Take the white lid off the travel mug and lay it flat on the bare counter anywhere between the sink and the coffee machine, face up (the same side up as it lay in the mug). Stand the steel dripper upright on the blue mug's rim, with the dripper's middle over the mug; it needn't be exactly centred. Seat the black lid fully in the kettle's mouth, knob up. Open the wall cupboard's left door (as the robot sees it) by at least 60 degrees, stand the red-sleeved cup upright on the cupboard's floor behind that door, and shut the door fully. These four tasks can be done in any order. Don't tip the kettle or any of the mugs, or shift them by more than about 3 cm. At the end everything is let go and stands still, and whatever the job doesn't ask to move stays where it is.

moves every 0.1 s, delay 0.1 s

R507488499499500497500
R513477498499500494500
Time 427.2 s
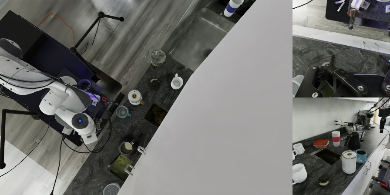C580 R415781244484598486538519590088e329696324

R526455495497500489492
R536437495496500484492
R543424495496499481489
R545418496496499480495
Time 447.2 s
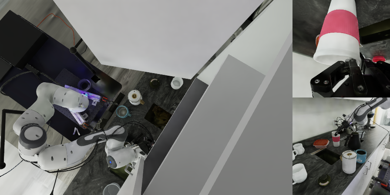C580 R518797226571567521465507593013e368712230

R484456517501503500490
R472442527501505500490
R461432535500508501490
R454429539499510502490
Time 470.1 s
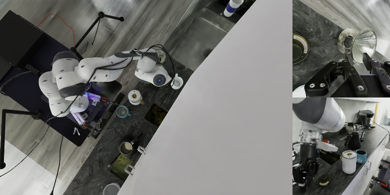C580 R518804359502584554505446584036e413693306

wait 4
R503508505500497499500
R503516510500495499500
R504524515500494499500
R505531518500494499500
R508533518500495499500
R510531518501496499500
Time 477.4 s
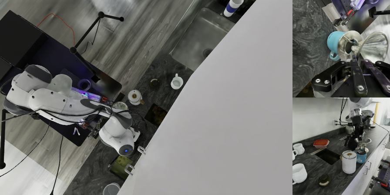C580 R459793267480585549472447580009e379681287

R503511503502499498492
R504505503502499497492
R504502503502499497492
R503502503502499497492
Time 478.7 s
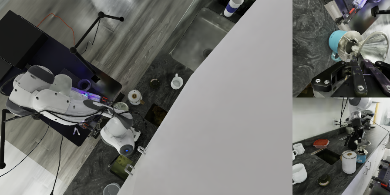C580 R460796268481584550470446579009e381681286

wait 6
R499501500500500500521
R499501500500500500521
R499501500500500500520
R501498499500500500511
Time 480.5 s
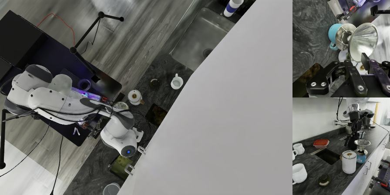C580 R465783268483587547461450577030e378680288

R510495576483477493510
R513510575481478492500
R513521562483480492507
R513527550484482493500
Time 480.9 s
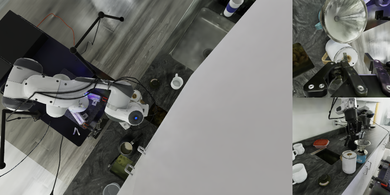C580 R472783296481594528436466569042e373680293

R509529532487487494500
R506530519490492496500
R502528507492496498500
R499525500494499499500
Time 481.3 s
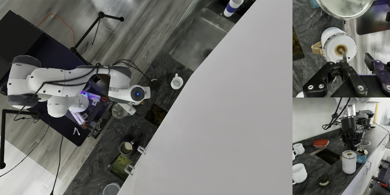C580 R474793306483597518426475563044e375680295

R499515497495500500500
R499506496496500500500
R500499496496500499500
R501496497496500499500
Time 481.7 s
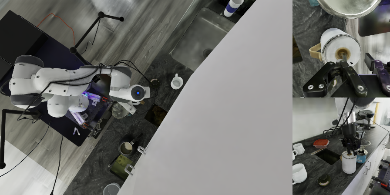C580 R474797306483597518427475563044e377680296

R500496497496500499500
R500496497496500499500
R500496498496500499500
R499496499
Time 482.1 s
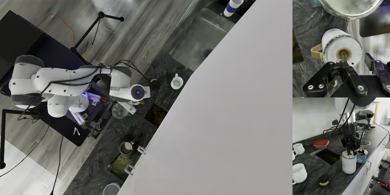C580 R474797306483597516426477563044e377680296

R499496500
R499496499
R499498499
R498499499
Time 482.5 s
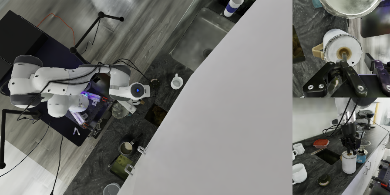C580 R474796306484598514426479564044e376680296

R498501499
R498501499
R498501499
hold
hold
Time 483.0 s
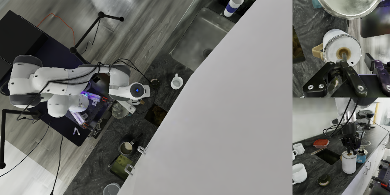C580 R474796306484598514426479564044e376680296

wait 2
R499503499
R499506500501499500500
R498509500
R499512501
R501510501
R502508501
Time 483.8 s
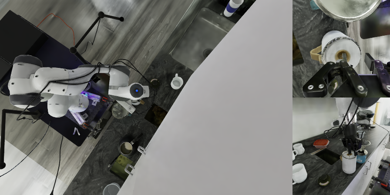C580 R472798306483598513426478564044e376680296

R503505501
R504504502
R505503502
R505503502
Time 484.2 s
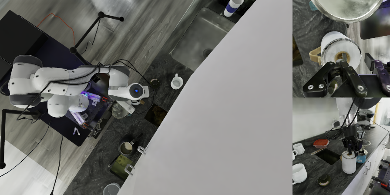C580 R472799305483598513426479564044e376680296

R504503502
R503503502
R502503502
R502503502
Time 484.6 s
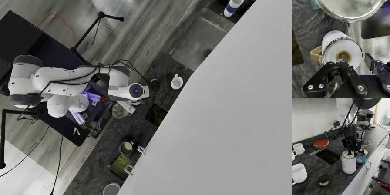C580 R473799305484598513425479563044e376680296

R501502502
R501500502
R501499502
R501499501
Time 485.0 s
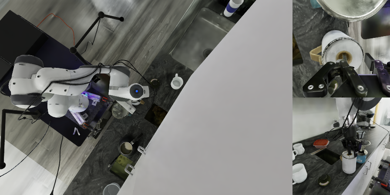C580 R473800306484598514425479563044e377680296

R501498501
hold
hold
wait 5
R499501500500500501460
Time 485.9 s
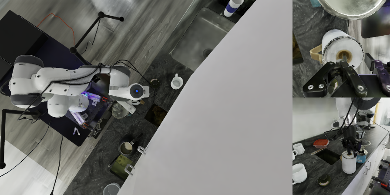C580 R473800306484598514425479563044e377680296

R500502501500500501460
R500502501500500501460
R500502501500500501468
R499502501500500501469
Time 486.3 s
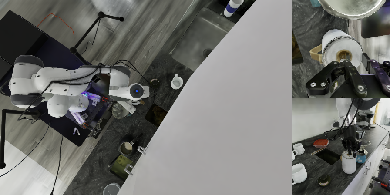C580 R473800306484598514425479563032e377680296

R499502501500500501469
R499502501
R499502500
R499502500
R499502500
R499502500
R499502500
R499502500
R499502500
R499502500
R499496499
R500490498
R500481498
R499471498
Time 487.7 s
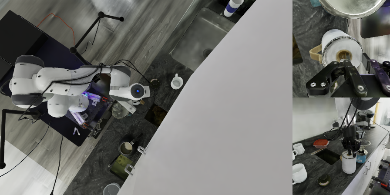C580 R473800306482597515426477563031e378680296

R500466498
R500464498
R499470497
R498477497498501497490
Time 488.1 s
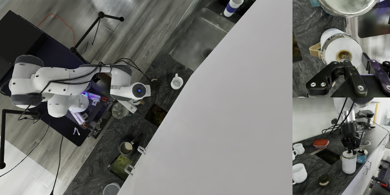C580 R474794307481597515425476562031e377680296

R497482496498502497490
R497485496498502498490
R497486496498502498490
R497487496
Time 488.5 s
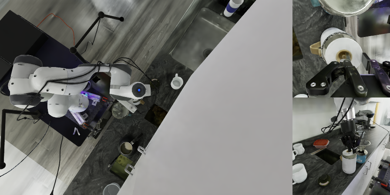C580 R474793307481597515425476562031e376680296

R497488496
R497491496
R497496495
R497500496
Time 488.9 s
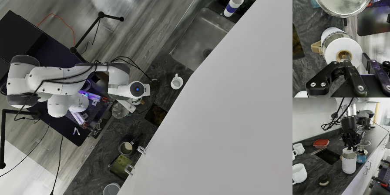C580 R474789307483597515426478563031e373680296

R498504497
R499504498
R500503499
R502502499
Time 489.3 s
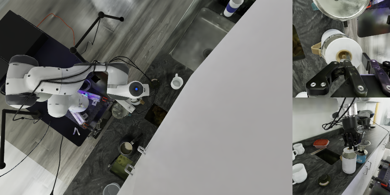C580 R472789306483598514426478564031e372680296

R503501500
R503501500
R503501500
R503501500
R503501500
R503501500
R503501500
R503501500
R502501500
R502501501
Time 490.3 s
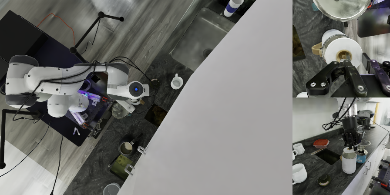C580 R473789306483598514426478564031e372680296

hold
hold
hold
hold
hold
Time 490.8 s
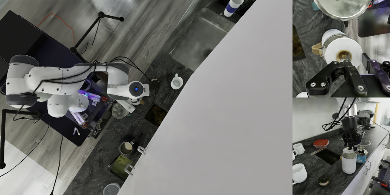C580 R473790306484598514426479564031e373680296

hold
R510497510500498499490
R519495520499496498490
R536496539498492497490
R549500554497490496490
R558515563496489495490
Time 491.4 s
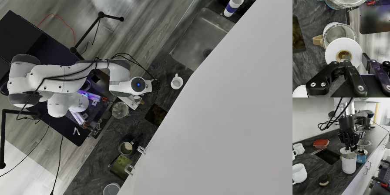C580 R479788312486598512422482560031e376680297

R561529565496489495490
R560543562496489495490
R559552559496490496490
R559555557496490496490
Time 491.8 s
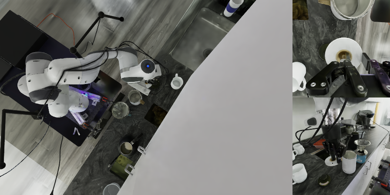C580 R495795331492599507414490549031e392683301

R559555557496490495490
R559551557496491495490
R558547557496492495490
R545547544496494496490
